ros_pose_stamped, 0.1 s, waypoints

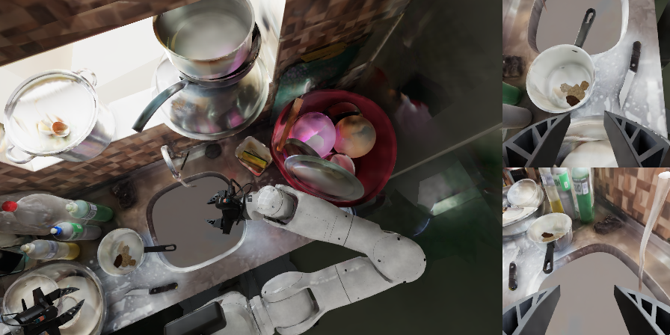R 314 -91 241, 31 74 -59, 88 -46 -13, 52. L 235 374 221, 18 -50 -85, -98 -8 -16, 43. Camera 170 -169 1159, 24 -11 -96, -39 -92 0
right_pose: {position: {x: 0.3141, y: -0.0910, z: 0.2409}, orientation: {x: -0.779, y: -0.435, z: -0.353, w: 0.281}}
right_gripper: {position: 0.0516}
left_pose: {position: {x: 0.2354, y: 0.3744, z: 0.2212}, orientation: {x: 0.694, y: -0.666, z: 0.248, w: 0.121}}
left_gripper: {position: 0.0425}

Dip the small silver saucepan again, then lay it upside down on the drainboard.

right_pose: {position: {x: 0.3219, y: -0.0726, z: 0.2109}, orientation: {x: -0.792, y: -0.290, z: -0.343, w: 0.413}}
left_pose: {position: {x: 0.2348, y: 0.3740, z: 0.2208}, orientation: {x: 0.692, y: -0.667, z: 0.246, w: 0.122}}
left_gripper: {position: 0.0435}
